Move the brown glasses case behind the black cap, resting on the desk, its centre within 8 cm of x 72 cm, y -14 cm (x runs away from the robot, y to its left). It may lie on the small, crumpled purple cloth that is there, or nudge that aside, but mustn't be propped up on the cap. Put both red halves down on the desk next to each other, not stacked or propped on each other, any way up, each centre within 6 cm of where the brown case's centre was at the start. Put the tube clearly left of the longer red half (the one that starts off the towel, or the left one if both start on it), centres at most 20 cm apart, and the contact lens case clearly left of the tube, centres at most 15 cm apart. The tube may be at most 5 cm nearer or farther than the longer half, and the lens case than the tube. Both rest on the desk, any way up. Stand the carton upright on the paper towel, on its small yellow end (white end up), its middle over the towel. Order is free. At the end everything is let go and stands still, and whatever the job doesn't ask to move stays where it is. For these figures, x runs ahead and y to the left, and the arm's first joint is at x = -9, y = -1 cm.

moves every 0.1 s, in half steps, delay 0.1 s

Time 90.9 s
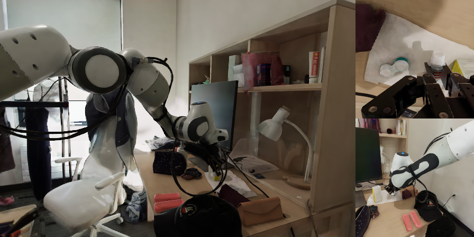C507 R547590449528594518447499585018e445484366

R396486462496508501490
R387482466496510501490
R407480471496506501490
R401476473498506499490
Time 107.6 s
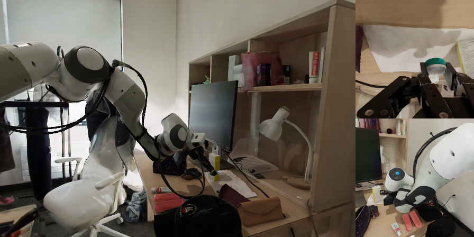C507 R544590453562577512481499598030e425486387

R377484478497492505490
R379484478497492505490
R379482478497492505490
R380482480497492505490
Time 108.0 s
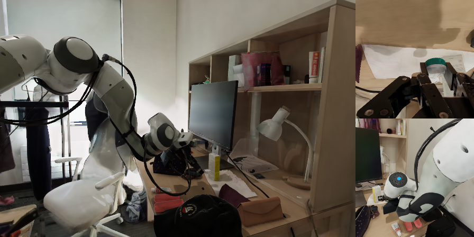C507 R527590456561578515476500597030e413478390

R380482480499492502490
R382482479499492502490
R382484479499492502490
R384486481499492504490
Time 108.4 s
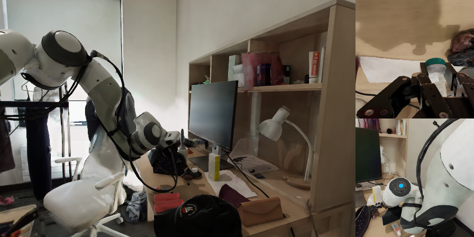C507 R511589458561577518470501596030e403474392

R387484482499492504490
R389482482499492504490
R389482482499492504490
R389482482499494504490
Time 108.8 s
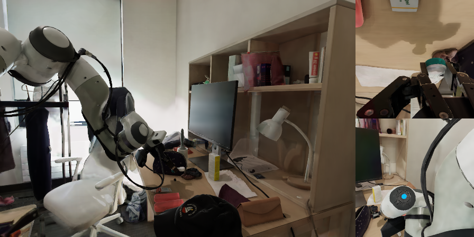C507 R496589460559578521465501594030e392471393

R391492483499492504490
R393500483501492504490
R405506482501492504490
R427526479
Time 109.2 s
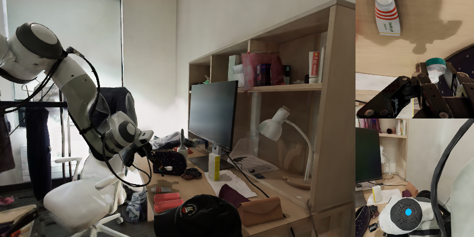C507 R480590462558578524459502591030e382469393

R447538478
R468540479
R485544481
R492544485
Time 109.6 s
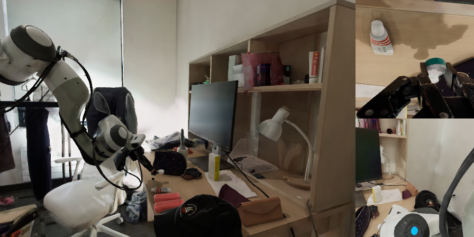C507 R472594461556579525457502590030e377470394

R497540488
R500534492
R501526498
R502522500
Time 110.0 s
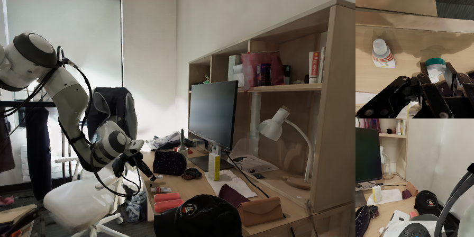C507 R471600459556579525457502590030e375475396

R502520501
R504520501
R504518501
R504516499
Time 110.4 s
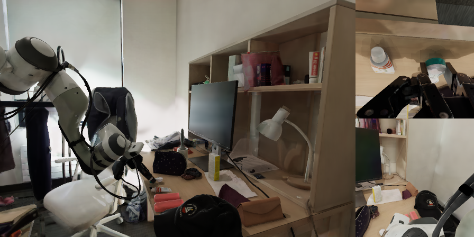C507 R471603459557579524457503590030e375477397

R506512499
R506508499
R506504499
R504502501503504503490
